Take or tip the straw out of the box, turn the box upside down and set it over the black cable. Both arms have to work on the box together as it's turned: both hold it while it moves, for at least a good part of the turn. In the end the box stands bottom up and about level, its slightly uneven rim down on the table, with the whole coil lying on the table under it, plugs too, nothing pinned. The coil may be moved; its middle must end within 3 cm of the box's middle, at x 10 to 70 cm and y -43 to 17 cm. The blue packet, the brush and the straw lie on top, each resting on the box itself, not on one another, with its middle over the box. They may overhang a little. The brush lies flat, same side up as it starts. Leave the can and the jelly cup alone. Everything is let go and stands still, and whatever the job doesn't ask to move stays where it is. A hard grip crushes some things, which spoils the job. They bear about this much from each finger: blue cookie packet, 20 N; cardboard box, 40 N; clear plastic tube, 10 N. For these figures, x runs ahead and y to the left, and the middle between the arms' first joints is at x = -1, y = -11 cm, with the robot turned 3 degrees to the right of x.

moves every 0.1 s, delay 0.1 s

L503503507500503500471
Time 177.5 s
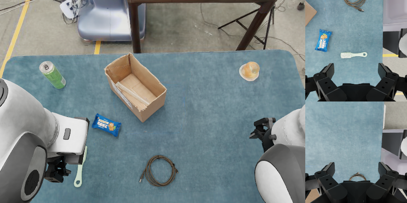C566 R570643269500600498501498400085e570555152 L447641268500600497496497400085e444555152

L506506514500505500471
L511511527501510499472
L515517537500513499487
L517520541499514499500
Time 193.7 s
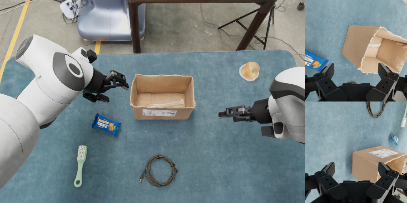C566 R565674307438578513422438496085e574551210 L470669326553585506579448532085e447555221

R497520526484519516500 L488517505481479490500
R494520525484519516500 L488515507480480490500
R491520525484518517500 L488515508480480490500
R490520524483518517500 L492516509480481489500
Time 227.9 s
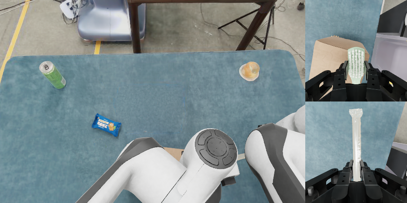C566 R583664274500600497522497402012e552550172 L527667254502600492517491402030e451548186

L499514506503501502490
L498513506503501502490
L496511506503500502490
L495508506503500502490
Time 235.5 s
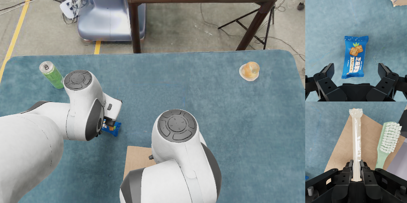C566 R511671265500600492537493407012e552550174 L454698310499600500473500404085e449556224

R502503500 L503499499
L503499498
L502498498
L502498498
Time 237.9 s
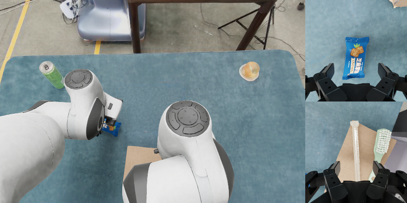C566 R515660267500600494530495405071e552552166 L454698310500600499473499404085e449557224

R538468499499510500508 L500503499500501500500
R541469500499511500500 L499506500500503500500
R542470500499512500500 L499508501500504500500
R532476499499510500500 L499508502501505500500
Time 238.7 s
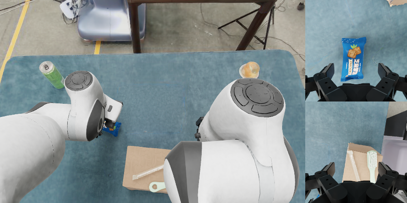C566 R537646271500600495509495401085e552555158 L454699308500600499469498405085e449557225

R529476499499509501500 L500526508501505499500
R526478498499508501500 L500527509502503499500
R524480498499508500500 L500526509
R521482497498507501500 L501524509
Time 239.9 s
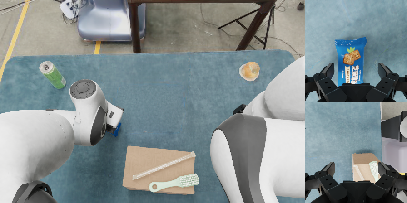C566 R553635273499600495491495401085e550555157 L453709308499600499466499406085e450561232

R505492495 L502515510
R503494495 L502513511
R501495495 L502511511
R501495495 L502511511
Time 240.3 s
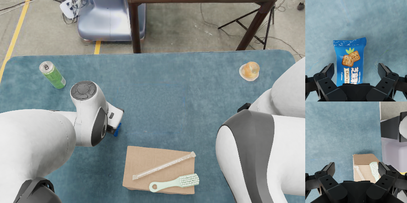C566 R555634274499600495489495401085e550555157 L453710308499600499466498406085e450561232

R501496496 L502510510
R501497497 L501508508
R500498498 L500505505
L500501503
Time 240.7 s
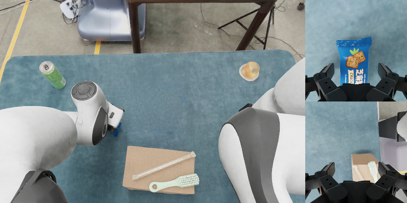C566 R555633273498600494489493401085e550555157 L454713310500600500464500407085e450563235

hold
L501497499
L500497498
L500497498
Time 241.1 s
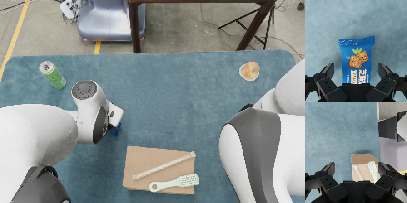C566 R555632272498600494489494401085e550556157 L454713311500600500464500407085e450564236

L500497498
L500497498
L500497498
L500497498
L500497498
L500497498499500500470
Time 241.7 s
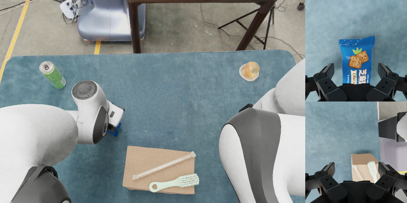C566 R555632272498600494489494401085e550556157 L454713311500600500464500407085e450564236

L500497497499500500470
L500498497499500500470
L500498497499500500485
L500499497
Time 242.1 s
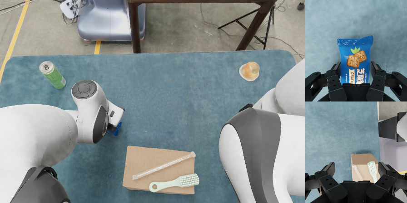C566 R555632272498600494489494401085e550556157 L454713311500600500464501407055e450564236

L500500497
L500500497
L500500498
hold
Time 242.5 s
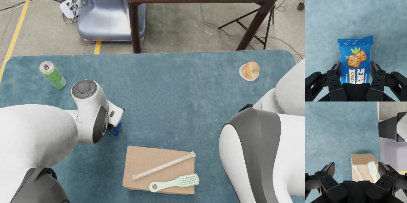C566 R555632272498600494489494401085e550556157 L454713311500600500464500407054e450564236

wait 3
L500495500
L500490500
L502477499
L504466498
L513453494500498501500
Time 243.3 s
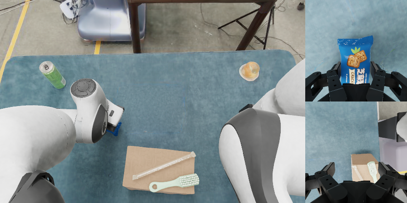C566 R555633272498600494489493401085e550556157 L454710310501600499464499407054e449562233

L522444490500496501500
L532439485500493501500
L538436481501491502500
L539437480501490502500
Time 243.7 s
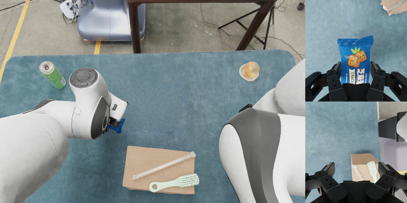C566 R555633272498600494489493401085e550556157 L459696309502600498466499406054e450556224

L539438479501490502500
L536441478501490503500
L534445477501490503500
L529460472501491503500
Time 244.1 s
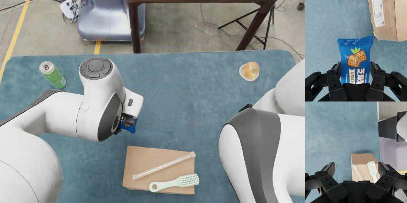C566 R555633272498600494489493401085e550556157 L475675302503600497474498403054e449550206

L524473468501491504500
L519485468501492503500
L516494465500492503500
L516498462501492503500
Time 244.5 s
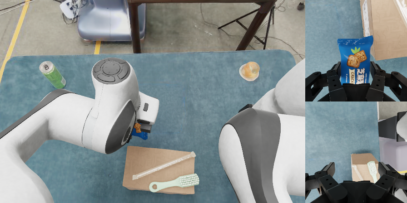C566 R555633272498600494489493401085e550556157 L484665292502600497480497402054e448548194

L516500461501491502500
L513500470501493501500
L511502474501493501500
L510504479502493501500
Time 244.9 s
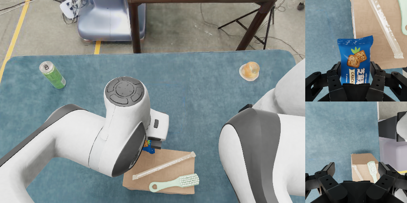C566 R555633272498600494489493401085e550556157 L489666281501600496484496401054e447547187

L510506481502493501500
L509505487502494500500
L508507493503495500500
L506508500503496500500
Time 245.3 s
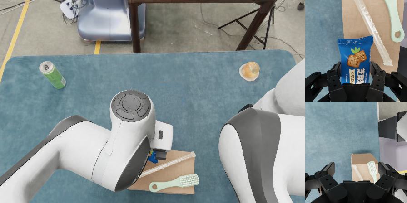C566 R555633272498600494489493401085e550556157 L491667275500600494487494401054e446547184

L505510503503496500500
L505510504503496499500
L506510504503496499500
L507511505503496500500
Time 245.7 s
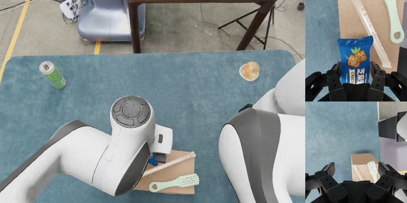C566 R555633272498600494489494401085e550556157 L491670273500600495487495401054e446547183

L507512506503497500500
L508511507502497500500
L507509507502497500500
L508508508502497500500
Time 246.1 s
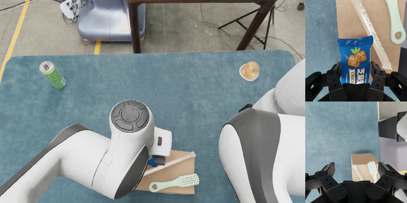C566 R555633272498600494489494401085e550556157 L491671273500600496487496401054e446547183

L508507509502497500500
L508507509502497500500
L508506509502497500500
L507506507
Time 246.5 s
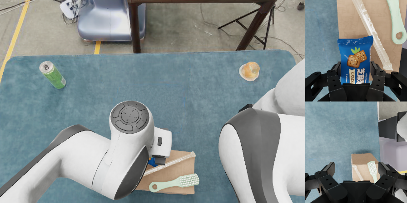C566 R555633272498600494489494401085e550556157 L491672273501600497488497401054e447547184

L505505505
L503502504
L501499504
L500498503
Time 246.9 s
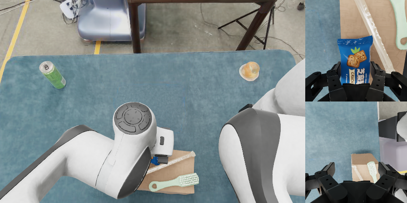C566 R555633272498600494489494401085e550556157 L492674274501600497490497400054e447547186

L499498503
L499498502
L498499501
L498499500
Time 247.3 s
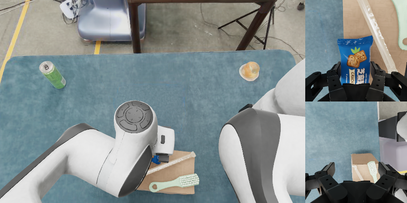C566 R555633272498600494489494401085e550556157 L493673275501600498490498400054e448547187

L498500499
hold
hold
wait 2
L499499499499500500526
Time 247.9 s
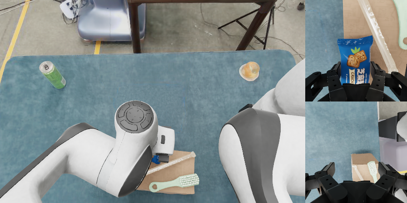C566 R555633272498600494489494401085e550556157 L493673275500600498490498401054e448547187

L499498500500500500526
L499497500500500500525
L499497500500500500513
L499496500
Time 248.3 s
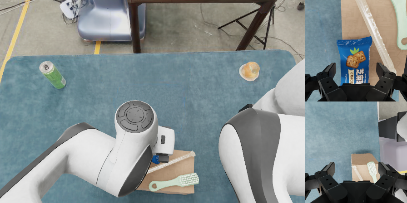C566 R555633272498600494489494401085e550556157 L493673275500600497490497401079e448547187

L499496500
L499490501
L499484500
L499470500
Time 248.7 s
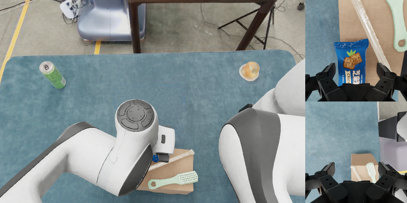C566 R555633272498600494489494401085e550556157 L493673275500600497490497401080e448547186

L498457500
L493446500502498499505
L488439499502497499505
L473440499502493499505
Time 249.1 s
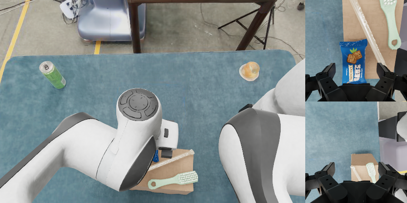C566 R555633272498600494489494401085e550556157 L493663276499600495490495401082e446548182

L460444500502490499500
L447449502502486499500
L440452503502484499500
L438454502502484499500
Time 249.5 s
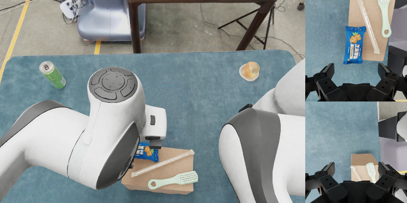C566 R555633272498600494489494401085e550556157 L483647277499600495501495400085e442549173

L439454501502483499500
L443455500502484499500
L446457500502485499500
L458465499502488498500
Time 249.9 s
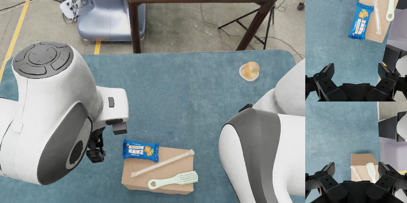C566 R555633272498600494489494401085e550556157 L465634278500600496519496402085e441550165

L469473498502491498500
L483484497502495499500
L493491496
L498496495
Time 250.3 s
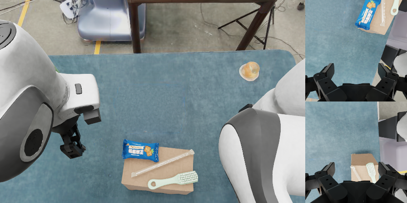C566 R555633272498600494489494401085e550556157 L455627279500600497528497404085e441551162

L500497494
L500497494
L500497494
L500497494
L500498495
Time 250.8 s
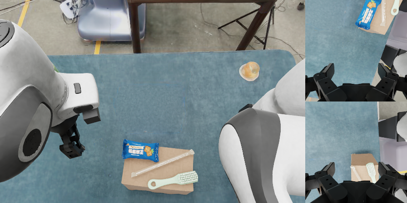C566 R555633272498600494489494401085e550556157 L455627279500600497529497404085e441551162

L500499496
L500501497
L500503497
L500504499
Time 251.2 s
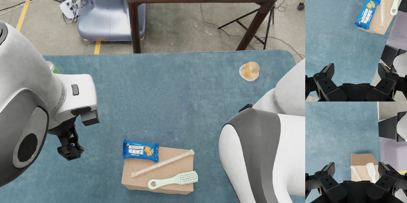C566 R555633272498600494489494401085e550556157 L455625278501600498529498404085e440552160

L501503500
L501501501
L501500502
L501499503
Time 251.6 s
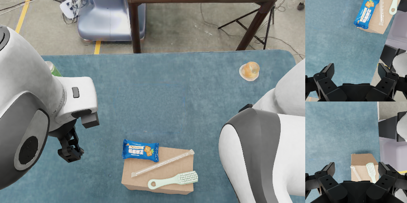C566 R555633272498600494489494401085e550556157 L455626277500600497529497404085e440552160

L501499503
L501499503
L501500502
hold
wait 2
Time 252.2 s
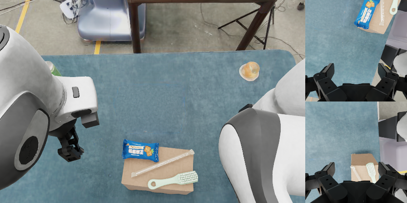C566 R555633272498600494489494401085e550556157 L455626278500600498528498404085e440552160

hold
hold
hold
hold
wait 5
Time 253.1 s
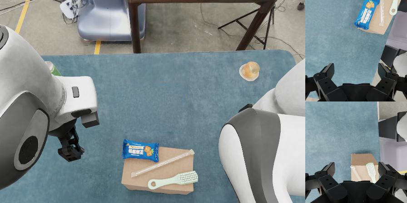C566 R555633272498600494489494401085e550556157 L455626278501600498528498404085e440552160

hold
hold
hold
hold
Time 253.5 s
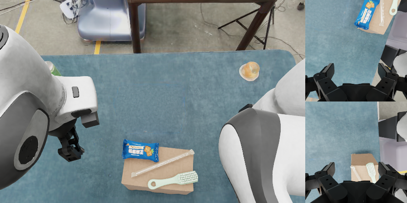C566 R555633272498600494489494401085e550556157 L455626278501600498528498404085e440552160

done
